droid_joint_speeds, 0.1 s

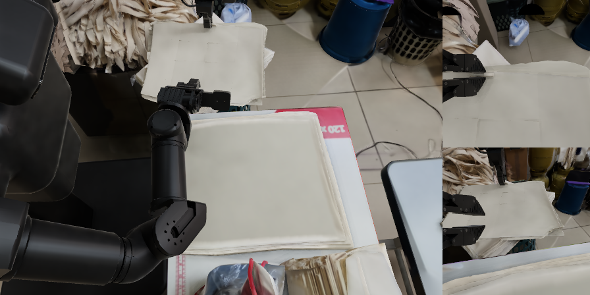R joints -51 -6 90 -95 -136 -14 -44, 306 289 30, 13 69 -71, -14 -70 -70, 20. L joints -92 72 -129 -66 76 46 -6, 365 681 -65, 6 32 -94, -17 -93 -33, 9. Camera 348 -342 886, 3 44 -90, 100 -7 0

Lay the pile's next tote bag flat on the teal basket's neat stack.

[-0.01, 0.01, 0.00, 0.00, -0.01, 0.00, -0.01, 0.81, 0.01, 0.00, 0.00, -0.01, 0.01, -0.01, 0.01, 1.00]
